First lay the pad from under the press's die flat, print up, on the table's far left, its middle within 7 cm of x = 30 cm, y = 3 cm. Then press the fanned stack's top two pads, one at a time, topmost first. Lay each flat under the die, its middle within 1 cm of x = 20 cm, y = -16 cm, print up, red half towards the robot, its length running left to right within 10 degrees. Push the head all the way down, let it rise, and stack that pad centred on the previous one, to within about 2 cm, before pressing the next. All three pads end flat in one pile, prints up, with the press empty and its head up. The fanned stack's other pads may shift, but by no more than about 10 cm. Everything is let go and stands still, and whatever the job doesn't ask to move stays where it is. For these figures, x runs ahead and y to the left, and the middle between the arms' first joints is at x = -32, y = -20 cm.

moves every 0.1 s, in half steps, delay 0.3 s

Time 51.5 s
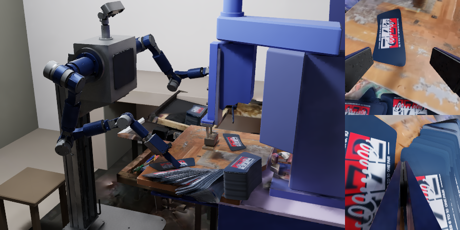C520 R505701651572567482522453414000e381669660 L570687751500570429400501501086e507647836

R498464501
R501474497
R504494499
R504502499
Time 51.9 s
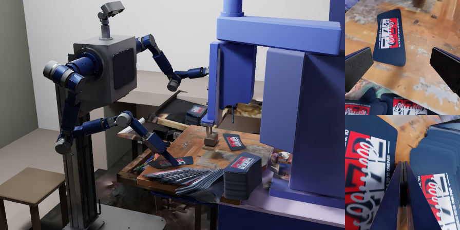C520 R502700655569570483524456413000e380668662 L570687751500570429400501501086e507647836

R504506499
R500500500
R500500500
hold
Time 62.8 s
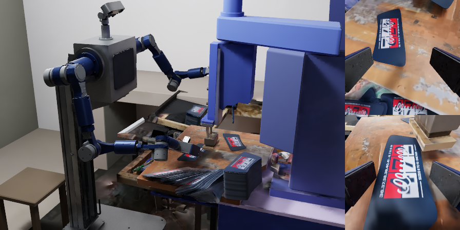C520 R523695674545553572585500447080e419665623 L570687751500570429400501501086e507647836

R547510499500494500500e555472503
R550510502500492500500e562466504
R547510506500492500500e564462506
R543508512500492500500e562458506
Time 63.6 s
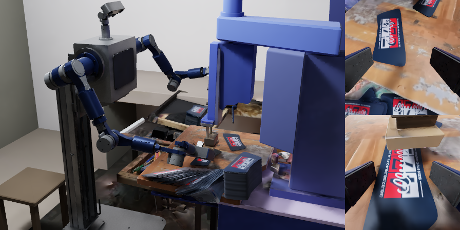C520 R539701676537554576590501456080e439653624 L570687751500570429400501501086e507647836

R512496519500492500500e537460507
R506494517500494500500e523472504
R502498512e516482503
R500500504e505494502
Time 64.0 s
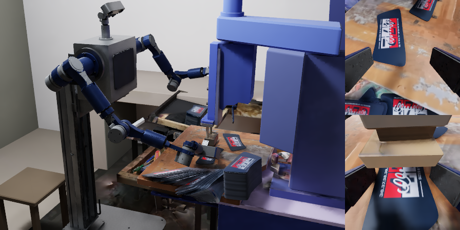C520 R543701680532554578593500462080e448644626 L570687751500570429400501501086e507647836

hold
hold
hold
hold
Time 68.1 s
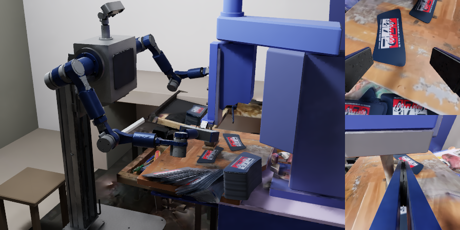C520 R545671679548531582586501449000e437655625 L570687751500570429400501501086e507647836

R500508500
R500516500
R501518502
R501518502
R501518502
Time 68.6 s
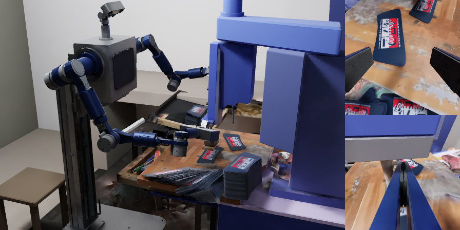C520 R545672679548531582586500449000e437655625 L570687751500570429400501501086e507647836

R501520502
R500514500
R500512500
R500518500
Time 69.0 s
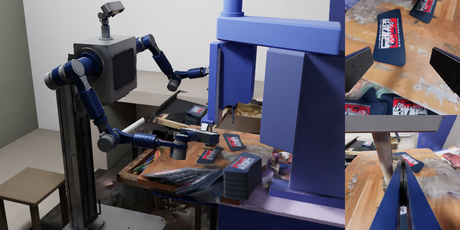C520 R545675679548531582586500449000e437655626 L570687751500570429400501501086e507647836

R500520500
R500524500
R498524501
R498522501
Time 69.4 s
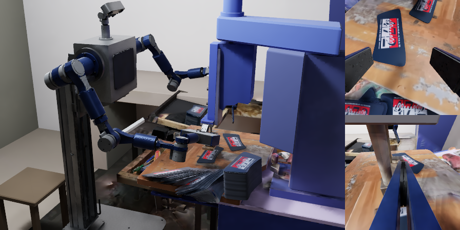C520 R546677679549529582586500449000e437655627 L570687751500570429400501501086e507647836

R500522500
R500524500
R498526501
R498526501
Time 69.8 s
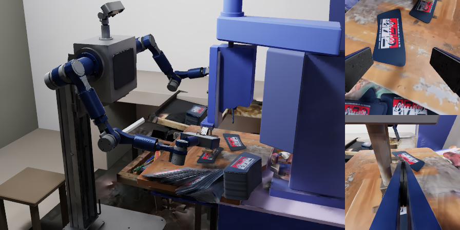C520 R546680679549529582586500449000e438655627 L570687751500570429400501501086e507647836

R500524500
R498522501
R497516499
R500514500
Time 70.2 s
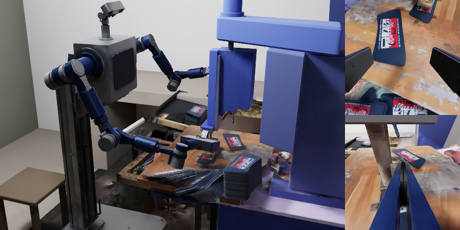C520 R546684679549529582586500449000e438654628 L570687751500570429400501501086e507647836

R500514500
R497514499
R498514501
R498514501
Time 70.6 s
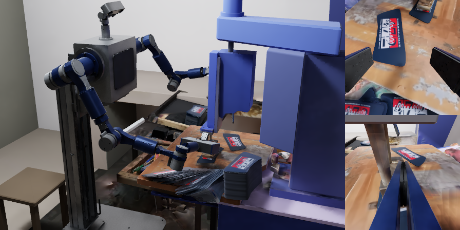C520 R546686679549529582586500449000e438654628 L570687751500570429400501501086e507647836

R498514501
R499514498
R500500500500500500500
R500500500
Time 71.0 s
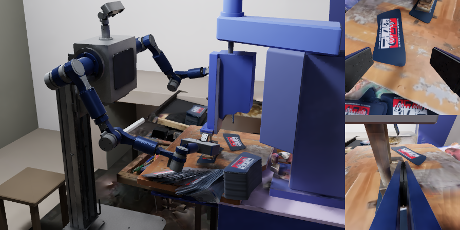C520 R546686679549529582586500449000e439654628 L570687751500570429400501501086e507647836

R499508498
R500506500
R500478500
R497452499496500501500
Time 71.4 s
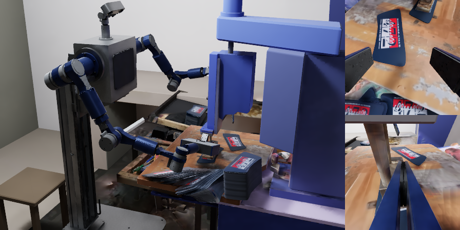C520 R546686679549528583586500449000e438654628 L570687751500570429400501501086e507647836

R498442501
R500438500
R486446475498504501500
R471454451496508501500
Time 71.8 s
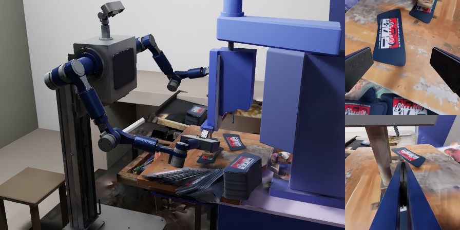C520 R546680679549531582586500449000e437655626 L570687751500570429400501501086e507647836

R458454439488514507500
R448452436481520512500
R440452437480522514500
R438444438478522515500
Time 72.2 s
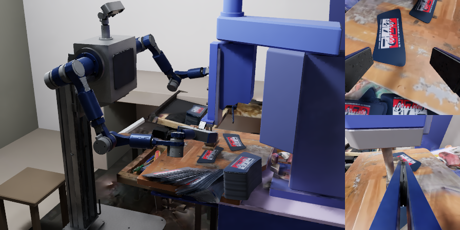C520 R540669671552536577582502444000e432657621 L570687751500570429400501501086e507647836

R465472464486512509500
R492496490
hold
hold
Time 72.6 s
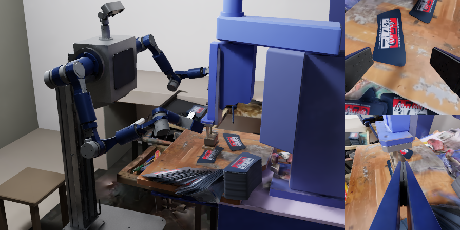C520 R530658659559550564574500432000e425659612 L570687751500570429400501501086e507647836

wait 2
L498504490498502501500e503500492
L491512459493508505500e510502475
L479520418488514507500e518502451
L469522385484518508500e524502433
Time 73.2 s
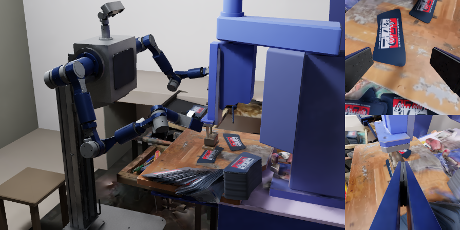C520 R529658659558551564574500432000e425658611 L570688751499570429400501501086e508647834

L458524368482522509500e525496420
L453522364481522507500e527492413
L449516372485520506500e523486414
L450510384489520504500e519482420
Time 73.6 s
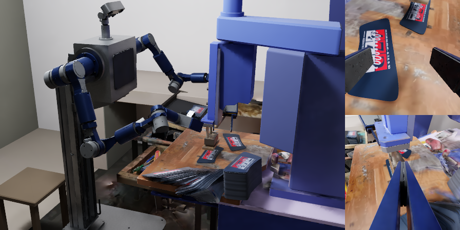C520 R529658659558551564574500432000e425658611 L563694729485562423401495515086e511647822

L460506412492516501500e514482437
L476500447494508500500e508488465
L490498480e502496489
hold
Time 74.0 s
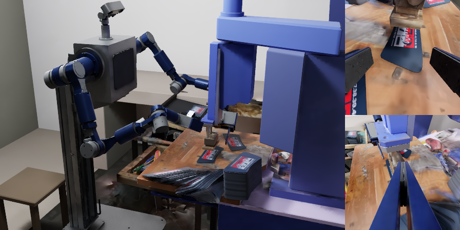C520 R529658659558551564574500432000e425658611 L553697705472554421405495530086e515645807

hold
hold
hold
L497506475e502494476
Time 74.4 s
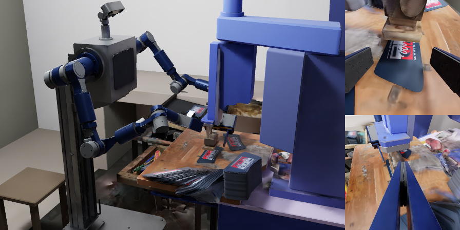C520 R529658659558551564574500432000e425658611 L551697702471553420405495531086e516643802

L488512430500502500500e505480434
L481510422500504500500e504476426
L489502459e502486461
L498498490
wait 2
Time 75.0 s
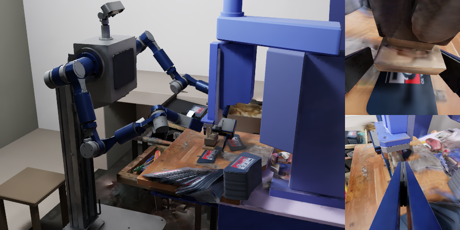C520 R529658659558551564574500432000e425658611 L548699690469552421406494533086e517641793

hold
L500504500
L500508500
L500510500
L500506500
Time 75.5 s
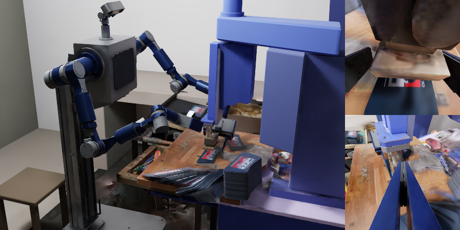C520 R529658659558551564574500432000e425658611 L548699690469553421406494533086e517640792

L500500500
hold
hold
hold
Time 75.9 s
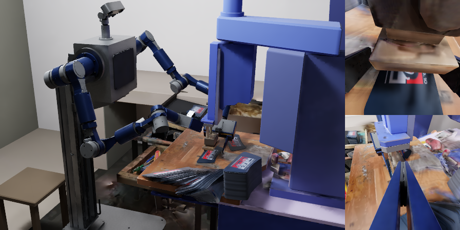C520 R529659659558551564574500432000e425658611 L549701691470553421406495533086e517640792

L493502503
L487504505
L486508508
L488506507
L491504505
L493504503
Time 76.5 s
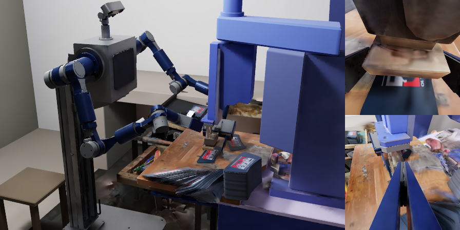C520 R529659659558551564574500432000e425658611 L547700691470552420406495533086e515642794

L493504505498504494500
L494506507496508491500
L495506504498504494500
hold
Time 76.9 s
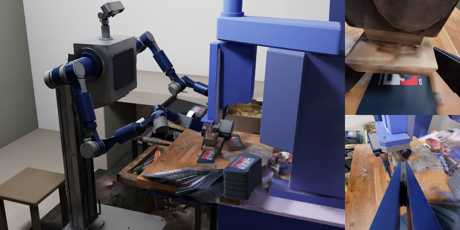C520 R529659659558551564574500432000e425658611 L546701691470552420406498534086e514644796

hold
hold
hold
hold
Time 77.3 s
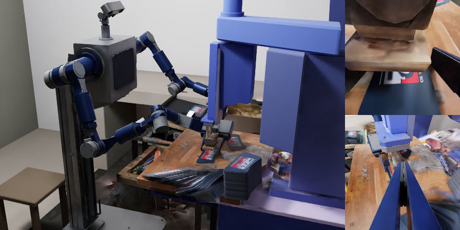C520 R529659659558551564574500432000e425658611 L545701692470552420406500535086e514645797

L500502500
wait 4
L500502500501500502500
L500504500
hold
hold
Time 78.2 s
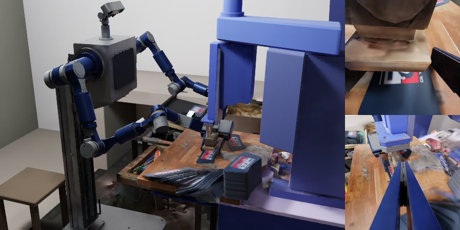C520 R529659659558551564574500432000e425658611 L545701692470552420406500535086e514645797

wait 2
L501502502501500502495
L501502502501500502495
L500502500503500501494
L500502500503500501494
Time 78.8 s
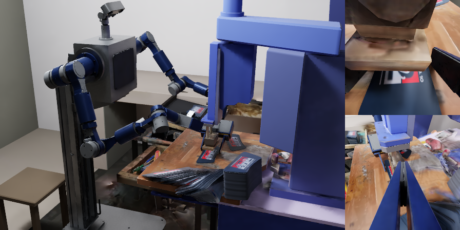C520 R529659659558551564574500432000e425658611 L545701692469551420407500536084e514644796

L500502500501500502494
L498502501500500500495
L499502503501498502507
L506488521
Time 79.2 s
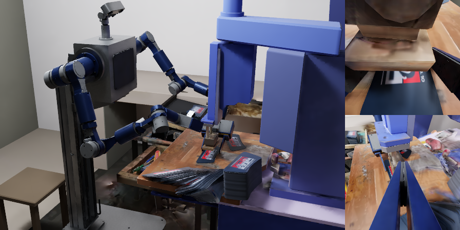C520 R529659659558551564574500432000e425658611 L546701692469552420407500536081e515644796

L514474542
L518470549
L518468549
L511482528
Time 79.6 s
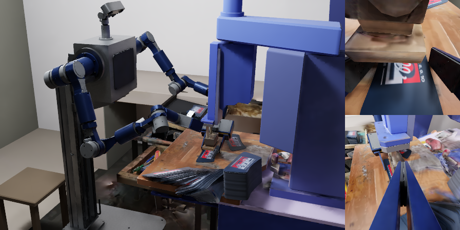C520 R529659659558551564574500432000e425658611 L546700696469553421407498536081e515644799

L503496507
hold
hold
hold
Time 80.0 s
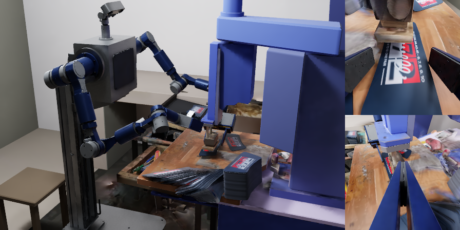C520 R529659659558551564574500432000e425658611 L549696703469553421407499535081e515645807

hold
L539504524500486500500e493508522
L624506590499452498500e480522572
L679502650500430496500e467528609
L641500641502444495500e470518589
L556498564501476497500e486508537
L509502512
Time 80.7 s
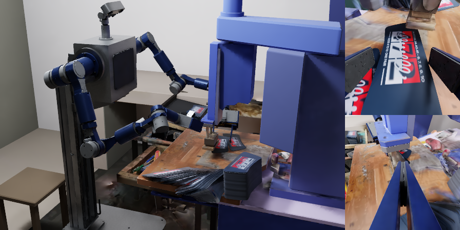C520 R529659659558551564574500432000e425658611 L575696724499553415400500501081e513647816

hold
hold
hold
hold
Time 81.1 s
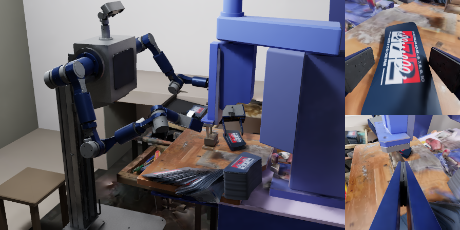C520 R529659659558551564574500432000e425658611 L580695729505553415400501494081e510649823

L500508500e501500497
L500524500e499502492
L500528500e500504489
L500512500e500502494
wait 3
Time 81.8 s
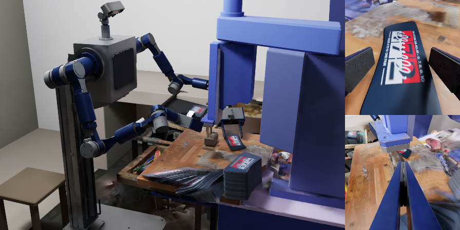C520 R529659659558551564574500432000e425658611 L579700729505553416400500494081e510649822

hold
L500500500500500500514
L500500500500500500505
L500478517
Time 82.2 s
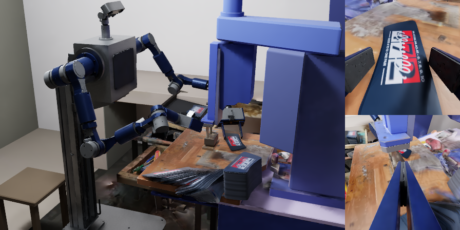C520 R529659659558551564574500432000e425658611 L579700729505553415400500494083e510649822

L499454532
L500448539
L497452537
L498474522
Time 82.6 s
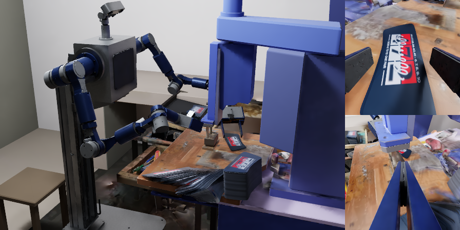C520 R529659659558551564574500432000e425658611 L579695731505553415400500495085e510649824

L500496506
hold
hold
hold
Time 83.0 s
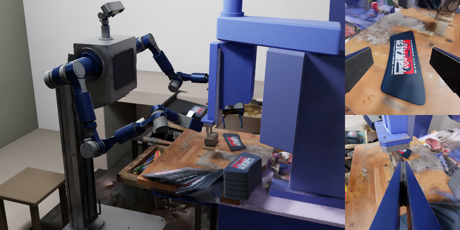C520 R529659659558551564574500432000e424659612 L579688736505553415400501494085e509647830

R500502504499502496500e495506510
R500510511495504491500e485522534
R499520515492508486500e472536566
R497528510489516483500e454546599
R488536492485524482500e439546622
R478544465480532486500e427536635
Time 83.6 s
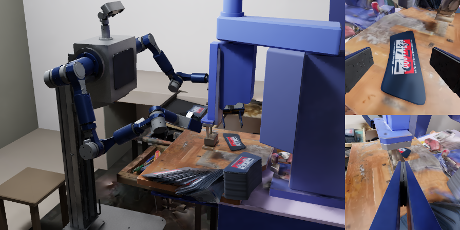C520 R529661661563549560571493430000e420663620 L579688737505553415400501494085e509647830

R462558435476540494500e420520644
R437570408472544504500e420502644
R411580389470546516500e424484638
R390582386468544523500e434472624
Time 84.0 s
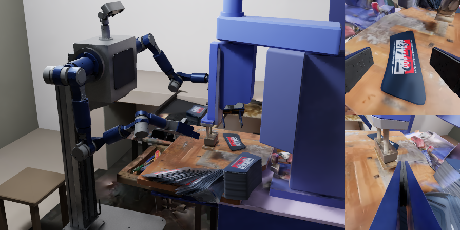C520 R523673651581551530549472417000e405669650 L579688737505553415400501494085e509647830

R385572400471536526500e447466602
R397556426480526525500e464468574
R434534457489516517500e480480542
R475512484496506506500e491492516
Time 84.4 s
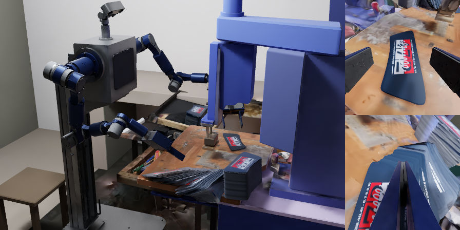C520 R501689629574567494530459414000e393666672 L579688737505553415400501494085e509647830

R495502498
hold
hold
hold
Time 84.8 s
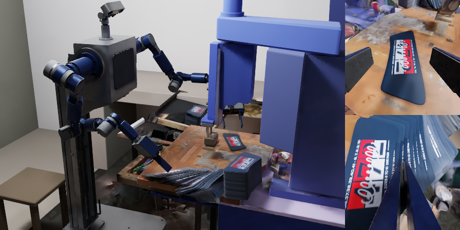C520 R495691625571570488528457414000e390663678 L579688737505553415400501494085e509647830

R506500500e504500500
R519502504e515500499
R521502505500498500500e516500498
R511500502e510500498
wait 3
